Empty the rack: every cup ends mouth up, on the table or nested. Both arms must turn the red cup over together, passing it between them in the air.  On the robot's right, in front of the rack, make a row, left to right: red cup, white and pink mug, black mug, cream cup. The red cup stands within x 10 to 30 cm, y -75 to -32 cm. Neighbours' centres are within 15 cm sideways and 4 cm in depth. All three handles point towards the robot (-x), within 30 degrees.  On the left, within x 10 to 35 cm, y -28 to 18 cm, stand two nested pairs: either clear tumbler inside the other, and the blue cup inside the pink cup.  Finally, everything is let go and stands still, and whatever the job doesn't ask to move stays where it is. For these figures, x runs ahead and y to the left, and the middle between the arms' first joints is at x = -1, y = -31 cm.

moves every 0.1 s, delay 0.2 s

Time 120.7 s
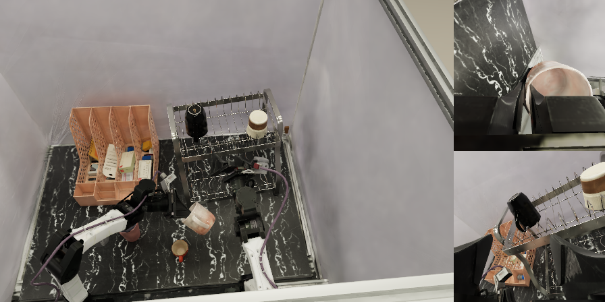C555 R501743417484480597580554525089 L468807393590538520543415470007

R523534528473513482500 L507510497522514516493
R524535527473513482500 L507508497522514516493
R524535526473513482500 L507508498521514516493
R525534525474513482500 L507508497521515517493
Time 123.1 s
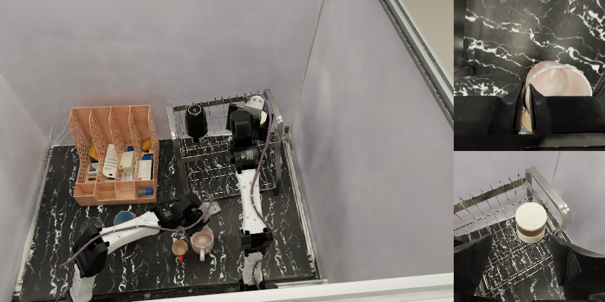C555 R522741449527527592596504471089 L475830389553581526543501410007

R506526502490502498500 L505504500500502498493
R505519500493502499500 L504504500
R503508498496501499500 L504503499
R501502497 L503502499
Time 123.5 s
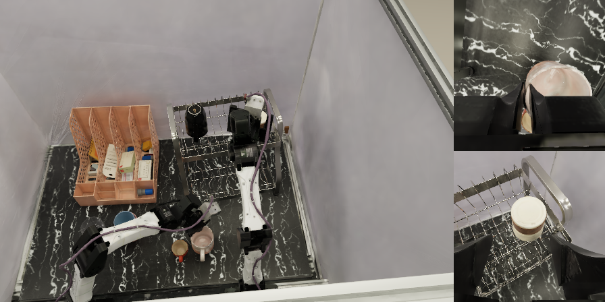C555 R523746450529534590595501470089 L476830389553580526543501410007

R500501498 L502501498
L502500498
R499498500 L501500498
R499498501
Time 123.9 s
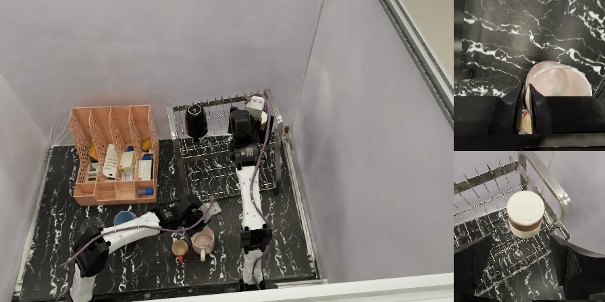C555 R524748449530536588595499469089 L476831389554580526542501409007

R499498500
R499498500
R499498501
R499498501
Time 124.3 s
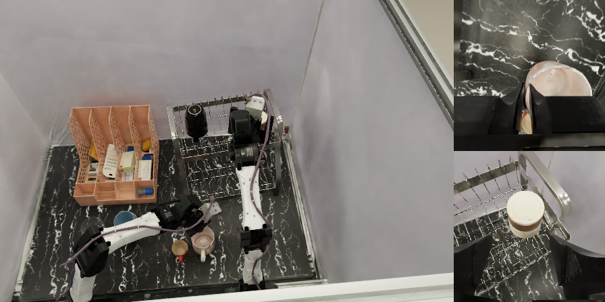C555 R524748449530536588595499469089 L477831389555580525542500409007

R499498500
R499498501
R502502504501500501493 L500503500
R505506508500500502493 L500505500499501500493
R508509516500500502495 L501509500
R510512523 L501511501
R509515530 L501512502
R505515531 L501511502
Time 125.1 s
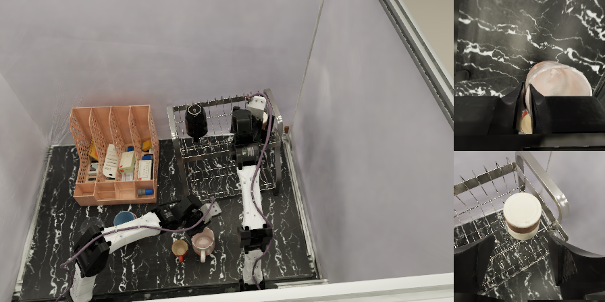C555 R526749450531536588594499467082 L477832388555580524541500409007

R503507524 L501507503
R502500519502498501500 L502505503
R501496516503498501500 L502504503
R502497515503498501500 L502504503
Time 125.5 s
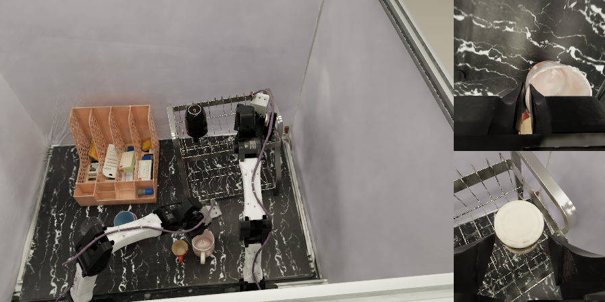C555 R529755458531539586594498466082 L476836388554581523541499409007

R502503513 L501504502
R502504513 L500504502
R501502513 L500504502
R501501513 L500504502
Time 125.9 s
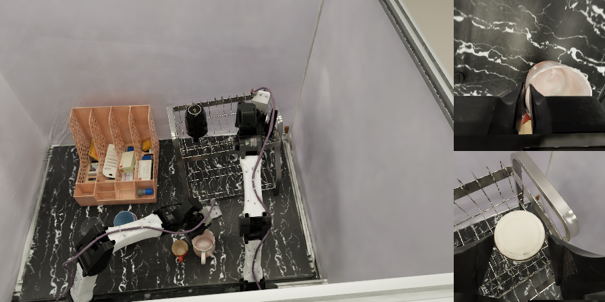C555 R530755461532538587594499466082 L477837388555580524541499409007

R501500511 L500503502
R500499509 L501502502
R500499506 L501501502
R499497505 L501500502
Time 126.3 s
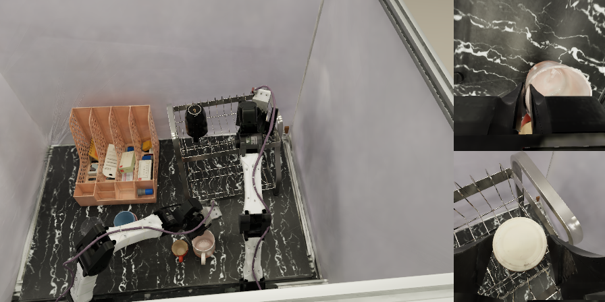C555 R531756464531538587594499466082 L477838388555580524541499409007

R499497504 L500500502
R499497504
R499499504
R499499503
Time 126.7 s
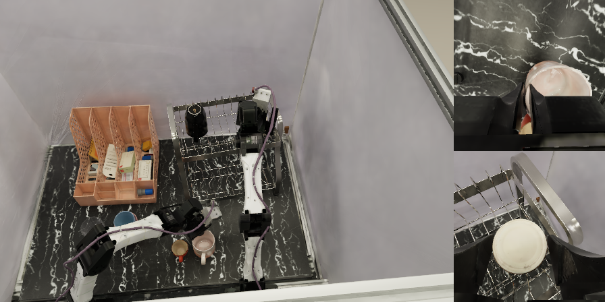C555 R531756464531538587594499467082 L477838389555580524541499409007

R499500502
hold
hold
hold
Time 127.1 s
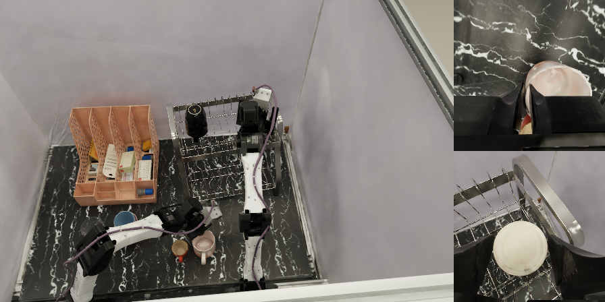C555 R531756465530537588595500468082 L477838389555580524540499409007

hold
hold
R500501500500500500460 L500500500500501500527
R500500500500500500460 L500500500500501500527
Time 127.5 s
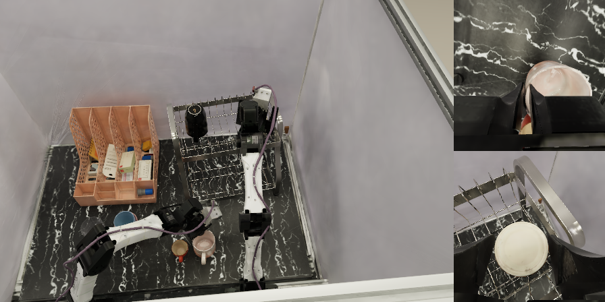C555 R531756465529537588595500468082 L477838389555580524540499409007

R500501500500500500460 L499500500500501501525
R500500499500500500460 L496501499
R500500499500500500460 L495502499
R500500498500500500460 L495501499
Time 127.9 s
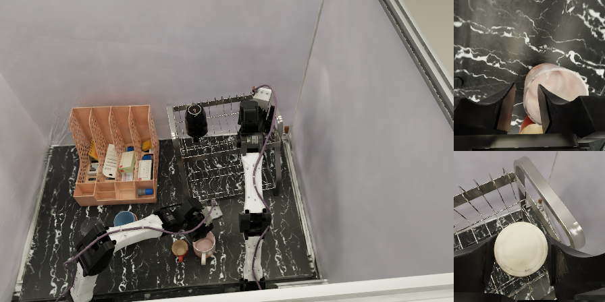C555 R531756466529537588595500468068 L478838389557579523539499408033

R500486497504501498490 L491489498
R499473496509501496490 L487477496
R497452492516501495490 L484458496499498499500
R496431489523501494490 L484439497500497494500
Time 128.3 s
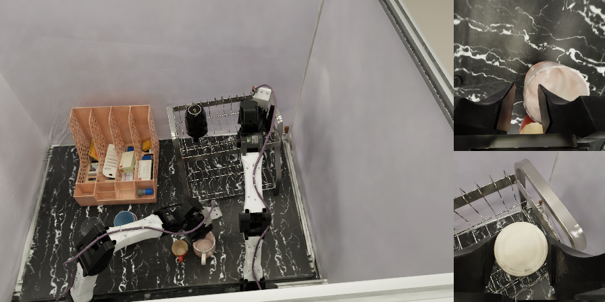C555 R531756467529536589595500469068 L477838388556580522539499408033

R494421483526501498490 L488431503500494485500
R493426483524501500490 L494442504500494485500
R490429480523501503490 L498453505497492481500
R489440479520501507490 L501468505495491479500
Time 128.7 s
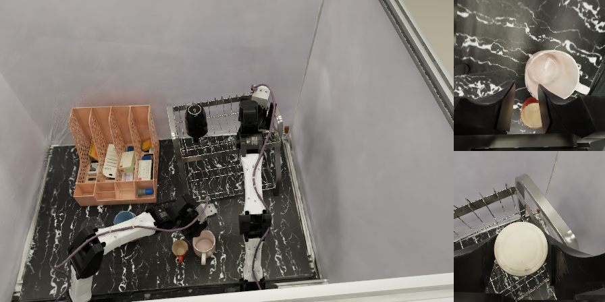C555 R531749467530526592595500469068 L473827387558579523540497409033

R486445478518500511490 L503474505493490475500
R483447474518499516490 L504470508493490472500
R482447469517499519490 L508461510494490469500
R481453463515498523490 L511455511495490467500
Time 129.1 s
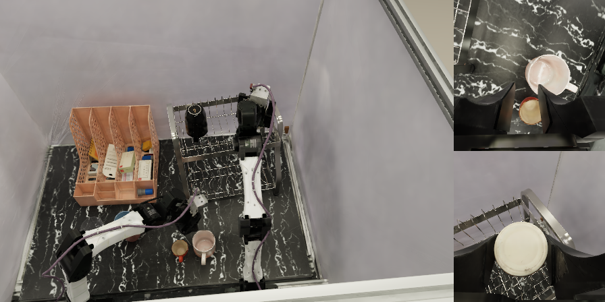C555 R528741465530519594595506469068 L471821389567570524546486412033

R479458460512497525490 L511454510496490466500
R478464457510496527490 L511454509495489466500
R478470455508495528490 L510453509495489466500
R478476453505495528490 L509451511495489466500
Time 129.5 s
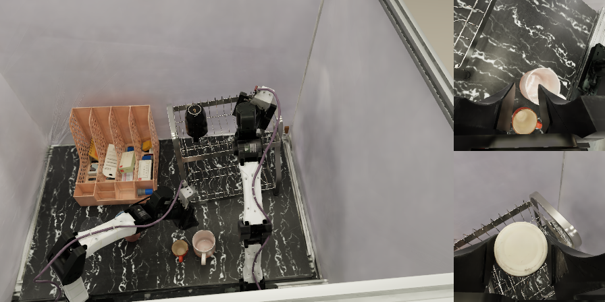C555 R525734459527516595592524470068 L472815392579554529550469419033

R480481451503495528490 L507449512496489466500
R481488452501495527490 L505449512496490466500
R481495452500495526490 L504448511496490466500
R482501453498496525490 L502448510496490466500
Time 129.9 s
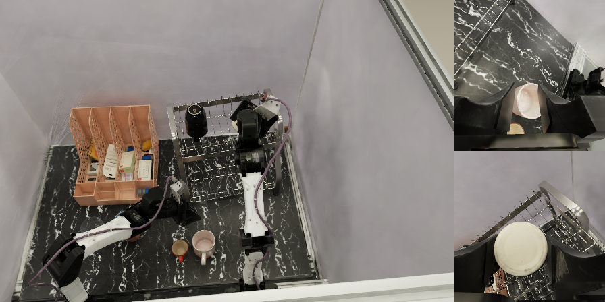C555 R521729447521519596585545473068 L473809395587535535549452427033

R483502454498496524490 L501448510496490465500
R483502456498497524490 L499448511496490465500
R483506459498497524490 L497449512496489465500
R482511463497497524490 L495453514496489466500
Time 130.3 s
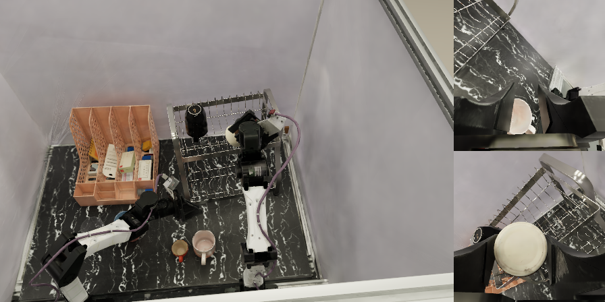C555 R517733434514527595575560472068 L475801397590514541540436435033

R481514466496497525490 L494459514495489466500
R480515470496497525490 L494465515494489467500
R480515473496498524490 L493468515493490468500
R480516475496498524490 L492467514493490467500
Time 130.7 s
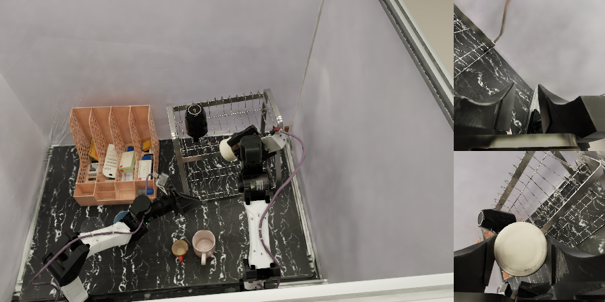C555 R513739423507536593562572468068 L475790400587491548525424440033

R480516477496498524490 L490465513493490467500
R478517477496498524490 L491466510494490467500
R478517477496498525490 L491467508493491467500
R477517477497499526490 L492470506494492469500
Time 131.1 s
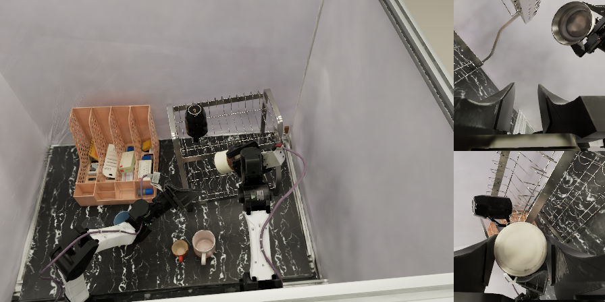C555 R509749416499545590548579461068 L474783405577473558510416447033

R476516478498498526490 L492471506495493472500
R480505485500499521490 L492475504497495478500
R481500488501498519490 L495476503499496483500
R482497491502498517490 L497477501500497486500
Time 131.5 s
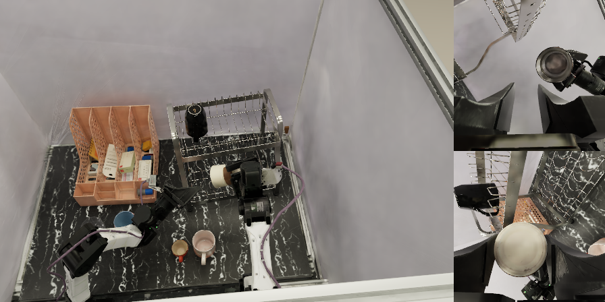C555 R505760408490552585531583453068 L473780407565461565495412453033

R483503490500498516490 L500481501501498489500
R485501490501498514490 L502485500500499491500
R486496492502498513490 L502489500500499492500
R487494494502498512490 L502490499500500493500
